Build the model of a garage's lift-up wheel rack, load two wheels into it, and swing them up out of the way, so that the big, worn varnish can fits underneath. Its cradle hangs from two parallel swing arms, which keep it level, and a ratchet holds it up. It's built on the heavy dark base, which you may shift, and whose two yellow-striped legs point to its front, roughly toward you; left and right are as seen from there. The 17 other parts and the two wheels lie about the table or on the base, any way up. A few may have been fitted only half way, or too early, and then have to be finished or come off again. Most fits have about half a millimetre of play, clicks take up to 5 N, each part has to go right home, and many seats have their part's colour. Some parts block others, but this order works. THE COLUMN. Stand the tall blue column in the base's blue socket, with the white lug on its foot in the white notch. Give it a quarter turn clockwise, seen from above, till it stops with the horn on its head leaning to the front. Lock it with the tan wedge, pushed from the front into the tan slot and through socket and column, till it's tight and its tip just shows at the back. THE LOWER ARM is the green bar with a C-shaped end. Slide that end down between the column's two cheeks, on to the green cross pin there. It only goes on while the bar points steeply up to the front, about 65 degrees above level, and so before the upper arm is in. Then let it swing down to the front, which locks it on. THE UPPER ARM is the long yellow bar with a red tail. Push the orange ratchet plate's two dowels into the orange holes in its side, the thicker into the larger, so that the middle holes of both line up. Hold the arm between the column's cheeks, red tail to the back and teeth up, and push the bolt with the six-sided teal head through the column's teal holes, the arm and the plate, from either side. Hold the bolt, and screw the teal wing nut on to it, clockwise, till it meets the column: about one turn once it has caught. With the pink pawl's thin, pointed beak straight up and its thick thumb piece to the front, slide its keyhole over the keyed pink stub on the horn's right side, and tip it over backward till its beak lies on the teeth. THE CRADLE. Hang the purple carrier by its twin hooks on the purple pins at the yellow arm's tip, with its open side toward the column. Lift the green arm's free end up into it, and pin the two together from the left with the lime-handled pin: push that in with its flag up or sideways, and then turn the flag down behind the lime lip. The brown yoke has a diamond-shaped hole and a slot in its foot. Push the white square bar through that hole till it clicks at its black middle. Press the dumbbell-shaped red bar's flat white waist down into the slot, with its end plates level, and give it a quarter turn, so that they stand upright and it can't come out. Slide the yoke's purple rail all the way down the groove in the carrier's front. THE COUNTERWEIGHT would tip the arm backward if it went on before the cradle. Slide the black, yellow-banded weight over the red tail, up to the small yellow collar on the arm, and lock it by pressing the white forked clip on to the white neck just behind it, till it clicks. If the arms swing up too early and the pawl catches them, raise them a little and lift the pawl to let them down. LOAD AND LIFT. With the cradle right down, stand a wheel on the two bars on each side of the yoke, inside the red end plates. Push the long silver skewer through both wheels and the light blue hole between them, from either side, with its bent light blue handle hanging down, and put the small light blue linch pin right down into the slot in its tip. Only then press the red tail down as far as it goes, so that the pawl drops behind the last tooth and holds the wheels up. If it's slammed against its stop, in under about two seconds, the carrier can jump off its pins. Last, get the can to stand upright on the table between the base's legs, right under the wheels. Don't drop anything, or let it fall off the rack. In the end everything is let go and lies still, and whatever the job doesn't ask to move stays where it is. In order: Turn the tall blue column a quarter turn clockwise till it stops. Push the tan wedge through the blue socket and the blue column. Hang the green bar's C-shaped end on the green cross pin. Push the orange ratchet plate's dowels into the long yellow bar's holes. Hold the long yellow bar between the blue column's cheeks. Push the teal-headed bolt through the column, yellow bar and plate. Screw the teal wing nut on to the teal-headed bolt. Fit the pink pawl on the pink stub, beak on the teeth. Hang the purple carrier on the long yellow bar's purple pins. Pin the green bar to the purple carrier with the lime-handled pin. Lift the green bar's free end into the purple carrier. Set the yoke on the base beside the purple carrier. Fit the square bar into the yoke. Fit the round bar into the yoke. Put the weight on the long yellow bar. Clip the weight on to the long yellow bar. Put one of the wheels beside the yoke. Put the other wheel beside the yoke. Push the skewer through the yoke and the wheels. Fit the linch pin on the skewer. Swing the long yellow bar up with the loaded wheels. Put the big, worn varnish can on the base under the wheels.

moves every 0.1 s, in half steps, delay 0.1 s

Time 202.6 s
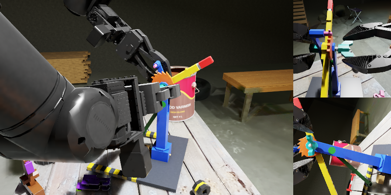C525 R511555379537524590409528530060e443482283 L517555394570564468440577521021e423470468

R502498500487498465500
R502498498487498465500
R504500499487500465500
R502498500487500465500
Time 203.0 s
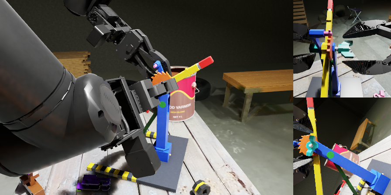C525 R511555379542522588417550527060e444480284 L517555394570564468440577521021e423470468

R500496502489500465500
R500498502489500465500
R500498502487500465500
R497496504487498465500
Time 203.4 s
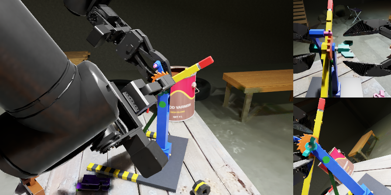C525 R511555378549517586436574521060e445479287 L517555394570564468440577521021e423470468

R497496504489498465500
R497500504489500465500
R497500504489500465500
R495500505489498467500
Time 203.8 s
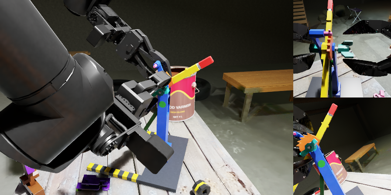C525 R512554378552512584455588515060e446477289 L517555394570564468440577521021e423470468

R495500503487498467500
R495500503487500465500
R495498503489500465500
R493502503489498467500
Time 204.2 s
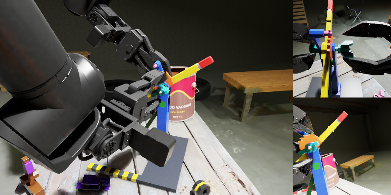C525 R512554378555505584480598507060e447476293 L517555394570564468440577521021e423470468

R493506503487498467500
R495506503487500467500
R493506503489500467500
R493508503489498467500
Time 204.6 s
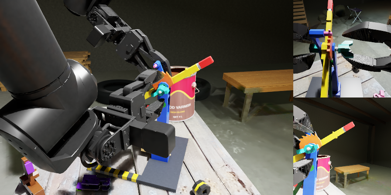C525 R512553379555497583509600497060e449477298 L517555394570564468440577521021e423470468

R493508503486498468500e515510544
R493506503487500467500e514510548
R495508503492500482500
R496512501
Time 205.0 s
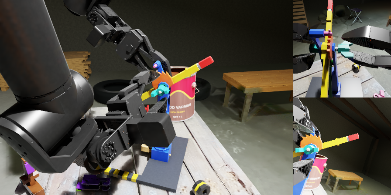C525 R511553379553491584532594490060e451479305 L517555394570564468440577521021e423470468

R500506500
R500504500
hold
hold
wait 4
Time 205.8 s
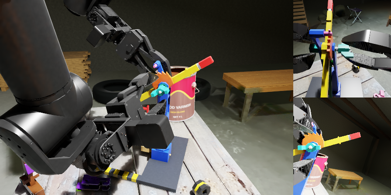C525 R511554379553492584532594489060e452479305 L517555394570564468440577521021e423470468

hold
R500502500
R502504498
R502506498
R502504498
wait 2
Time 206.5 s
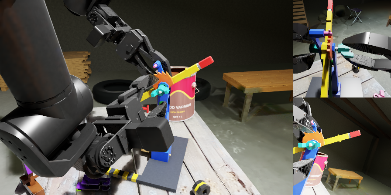C525 R511555379554492584532594489060e452480306 L517555394570564468440577521021e423470468

hold
hold
R500498502500500498460
R500500502500500498460
R500500502500500500460
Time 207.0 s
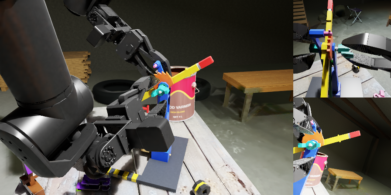C525 R511555379554492584532594489043e452480306 L517555394570564468440577521021e423470468

R500500500500500500467
R500498500500500500478
R500500500500500500481
R500500500500500500481
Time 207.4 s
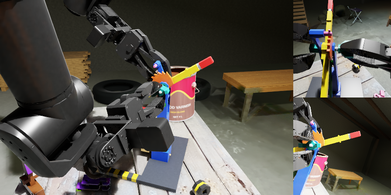C525 R511555379553492584532594489020e452480305 L517555394570564468440577521021e423470468

R500500500500500500481
R500500500505500515490
R500500500510500531490
R500500498511500535490
R500500500511500535490
R500500500511500535490
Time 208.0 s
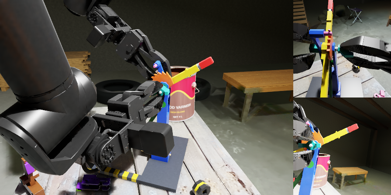C525 R511555379554496584516599494020e451478303 L517555394570564468440577521021e423470468

R500500500511500535490
R500500500513500533490e494492489
R500500500513500533490e495494487
R500500500511498535490
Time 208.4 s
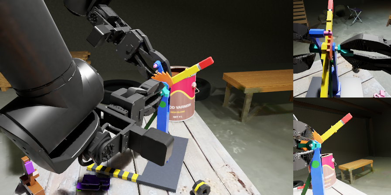C525 R511555379555503584490599504020e449476299 L517555394570564468440577521021e423470468

R500500500511498535490
R500500500511500535490
R500500500511500535490
R500500500511500535490
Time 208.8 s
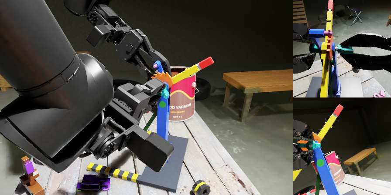C525 R511555379553509585465593512020e448475295 L517555394570564468440577521021e423470468

R498500500511500535490
R498500500513500535490
R498500500513500535490
R498502502513500535490
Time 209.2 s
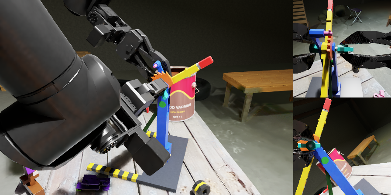C525 R511555379549516586440577520020e446476292 L517555394570564468440577521021e423470468

R498502502511498533490
R498502500511498533490
R498500500513500535490
R498502502513500537490
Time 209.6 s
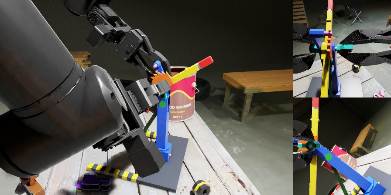C525 R511555379544521588422558525020e446478290 L517555394570564468440577521021e423470468

R496502501513500535490
R496500501513500535490
R496500501513500535490
R498500502513500535490
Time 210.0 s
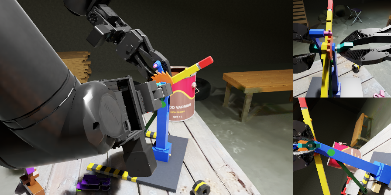C525 R511555379538524590410533529020e445480288 L517555394570564468440577521021e423470468

R498500502513500535490
R495500503513500535490
R495500503513500535490
R495500503513500535490
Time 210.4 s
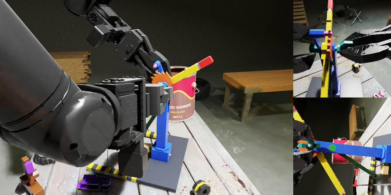C525 R511555379532525592405507531020e444480285 L517555394570564468440577521021e423470468

R497498504513500535490
R495498503513498535490
R495498503513498535490
R497498504511500535490
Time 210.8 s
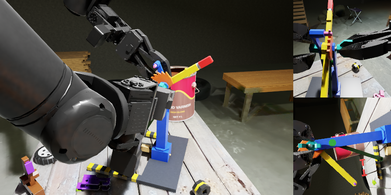C525 R511555380526524594406483531020e444481283 L517555394570564468440577521021e423470468

R497498504511500535490
R497498504513498535490
R497498504513498535490
R497498504513498535490
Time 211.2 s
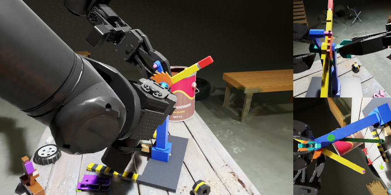C525 R511555380520522595414457528020e444482283 L517555394570564468440577521021e423470468

R497498504513498535490
R497498504513498533490
R497498504513500533490
R497498504513500535490
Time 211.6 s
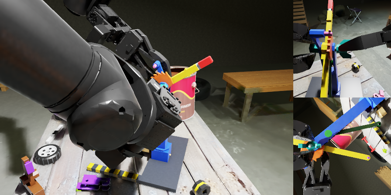C525 R511555380515518597428434523020e445484285 L517555394570564468440577521021e423470468

R497498504513498535490
R497498504513498535490
R497498504513498535490
R499496504513498535490
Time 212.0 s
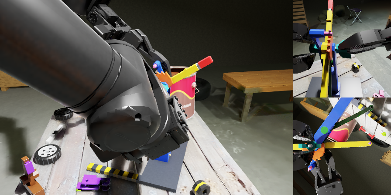C525 R511555380511512599451414516020e448487289 L517555394570564468440577521021e423470468

R499496504513498535490
R498498502508498520490
R498498502503500505490
R498496502
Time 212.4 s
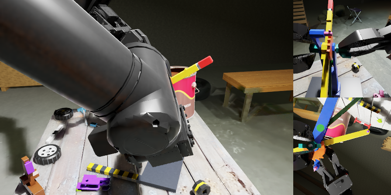C525 R511555380508508599467406510020e450490292 L517555394570564468440577521021e423470468

R497496504
R498496502
R498498502
R498498502
R498496502
R498496502502498500540
R498498502502498500540
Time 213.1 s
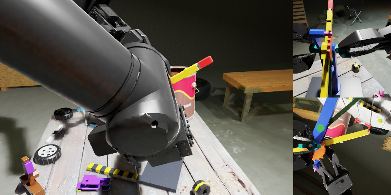C525 R511555380508508599467406510022e450490292 L517555394570564468440577521021e423470468

R500498502500500500536
R502506500498502500518
R500502500500500500505
hold
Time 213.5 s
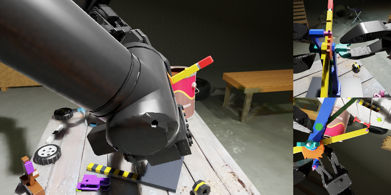C525 R510554380508507599467406509059e450490292 L517555394570564468440577521021e423470468

hold
hold
hold
R500502500495500485500
R500500500490500471500
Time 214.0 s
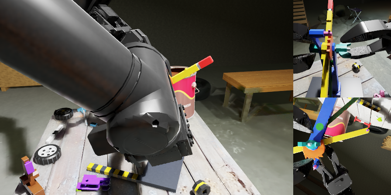C525 R510554380508507599467406509059e450490292 L517555394570564468440577521021e423470468

R498494500489500467500
R498492500489500465500
R496496499489500465500
R498496500489500465500
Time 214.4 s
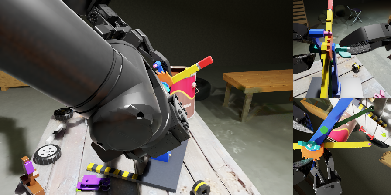C525 R511555380511514598444419518059e447487288 L517555394570564468440577521021e423470468

R498496500489500465500
R498496498489500465500
R496496497489500465500
R498496498489500465500
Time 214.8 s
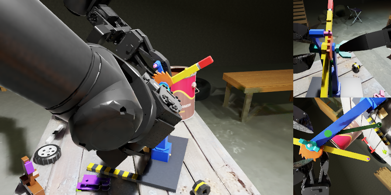C525 R511555380515518597427436523059e445485284 L517555394570564468440577521021e423470468

R498496500489500465500
R498498500489500465500
R496498499489500467500
R498500498489500467500
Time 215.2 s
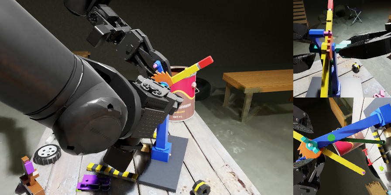C525 R511555380521522595412462529059e443484282 L517555394570564468440577521021e423470468

R498498498489500465500
R498500498489500465500
R498500500489500465500
R498500500487500465500
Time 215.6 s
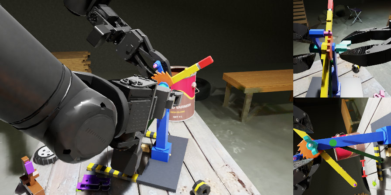C525 R511555380528524593406488531059e443483282 L517555394570564468440577521021e423470468

R498500500487498467500
R498498500487498467500
R500498498487500465500
R502498498489500463500
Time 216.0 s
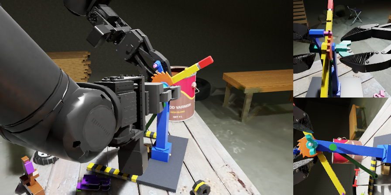C525 R510555380533525591406515531059e444482283 L517555394570564468440577521021e423470468

R502500498489500465500
R500502498487500465500
R498502498487500465500
R502496498487500465500
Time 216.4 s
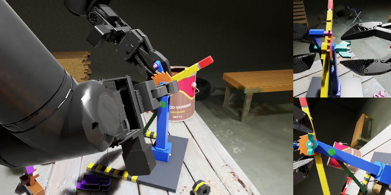C525 R510555380540522589413541529059e445481285 L517555394570564468440577521021e423470468

R502498498487500465500
R502496500487500465500e500494502
R502498500487500465500
R500492502491500465500
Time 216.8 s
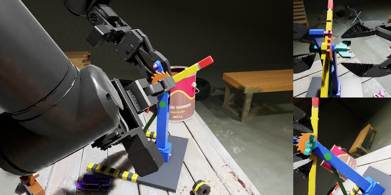C525 R511555380546520587427564524059e445479287 L517555394570564468440577521021e423470468

R500494502489498465500
R497496504489498465500
R499496504489500463500
R497498504487500465500
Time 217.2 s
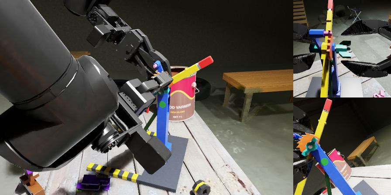C525 R511555380550514585446583518059e446478289 L517555394570564468440577521021e423470468

R495498503487498467500
R497496504489498465500
R498498502489500465500
R495502503487500467500
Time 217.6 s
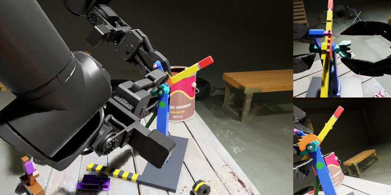C525 R512554380553508584470595510059e447476292 L517555394570564468440577521021e423470468

R493504503487498467500
R493502503489498465500
R494504501489500467500
R494506501486500468500
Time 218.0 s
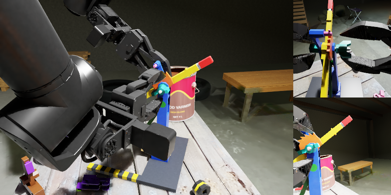C525 R512553380555501584496600502059e448476297 L517555394570564468440577521021e423470468

R495504503487498467500
R495504503489498465500e514510542
R494506501489500467500e515512544
R496508501487500467500
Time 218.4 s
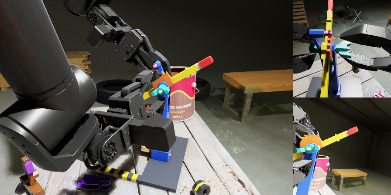C525 R511553380554494584521597494059e451478302 L517555394570564468440577521021e423470468

R496506499492500482500
R496508501
hold
hold
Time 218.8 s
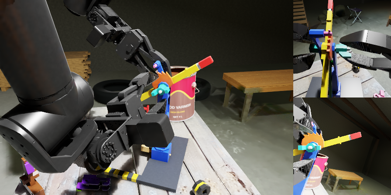C525 R511554380553492584532594489059e452480306 L517555394570564468440577521021e423470468

hold
R500502498
R502504498
R502506498
R502506498
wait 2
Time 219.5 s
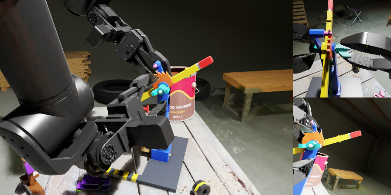C525 R511555380553492584532594489059e452480306 L517555394570564468440577521021e423470468

hold
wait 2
R500500500500500500460
R500500500500500500460
R500500500500500500460
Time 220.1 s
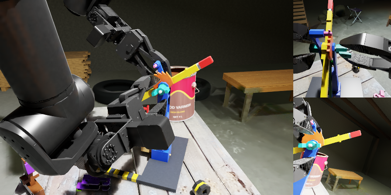C525 R511555380553492584532594489052e452480306 L517555394570564468440577521021e423470468

R500500500500500500467
R500500500500500500479
R500500500500500500481
R500500500500500500481
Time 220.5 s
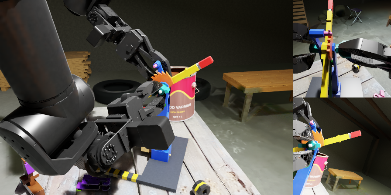C525 R511555380553492584532594489020e452480306 L517555394570564468440577521021e423470468

R500500500500500500481
R500500500505500515490
R500500500510500529490
R500500500511500535490
R500500500511500535490
R500498500511500535490
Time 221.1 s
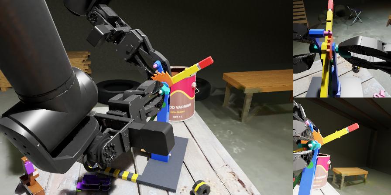C525 R511555380554497584513599496020e451478303 L517555394570564468440577521021e422470468

R500498500513500535490
R502498500513500535490
R502500500511500535490e493494484
R500500498511500535490
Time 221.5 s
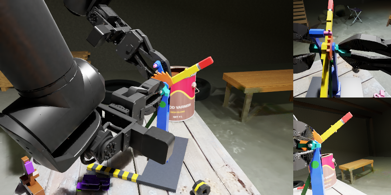C525 R511555380554503584490599504020e449476299 L517555394570564468440577521021e422470468

R500498498511500533490
R500498500511500533490
R500500500511500535490
R500500500513500535490
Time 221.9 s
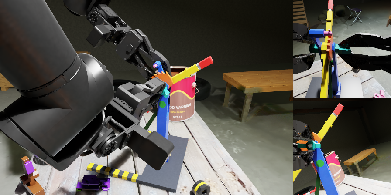C525 R511555380552510585462592513020e448476295 L517555394570564468440577521021e422470468

R500500500513500535490
R500500500513500535490
R500500500511500535490
R500500500511500535490
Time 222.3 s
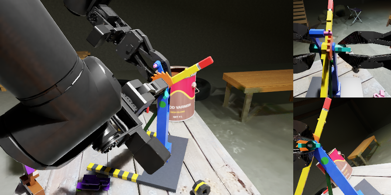C525 R511555380549516586440577520020e447478291 L517555394570564468440577521021e422470468

R500500498513500535490
R500500498513500533490
R500500500513500535490
R500500500511500535490
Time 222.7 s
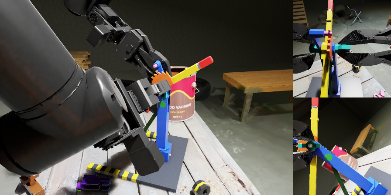C525 R511555381544520588422557526020e446479289 L517555394570564468440577521021e422470468

R500500500511500535490
R500500498513500535490
R500500498513500535490
R500500500513502535490
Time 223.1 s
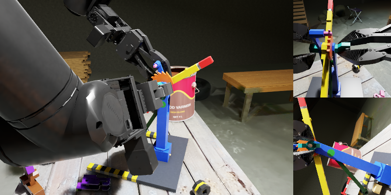C525 R511555381538523589411536529020e446480288 L517555394570564468440577521021e422470468

R500500500513502535490
R500500500513502535490
R500500500513500535490
R500500500513500535490
